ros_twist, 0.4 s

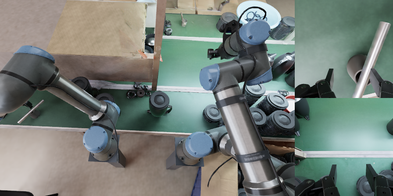R 373 -313 506, 46 -2 -89, 2 -100 3, 47. L 251 816 88, 0 0 -100, -27 -96 0, 58. Camera -183 2 1128, 46 1 -89, 4 -100 1

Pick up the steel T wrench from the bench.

right_twist: {linear: {x: 0.000, y: 0.000, z: 0.000}, angular: {x: 0.00, y: 0.00, z: 0.00}}
right_gripper: {position: 0.047}
left_twist: {linear: {x: -0.020, y: -0.013, z: -0.001}, angular: {x: 0.00, y: 0.00, z: -0.12}}
left_gripper: {position: 0.057}
